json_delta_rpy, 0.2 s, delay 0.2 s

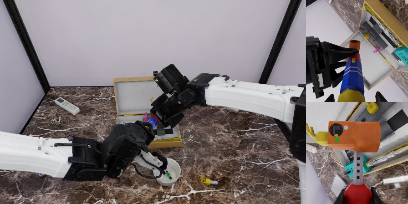R 347 -9 152, 39 43 -81, -49 -65 -58, 30. L 254 33 190, 88 -32 -36, -11 61 -79, 54. Camera -169 -1 663, 76 0 -65, 0 -100 -1

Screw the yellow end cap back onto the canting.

{"right": {"position": {"x": -0.3, "y": 0.3, "z": 0.2}, "grip": 0.18}, "left": {"rotation": {"roll": -18.6, "pitch": 8.3, "yaw": 6.7}, "grip": 0.56}}
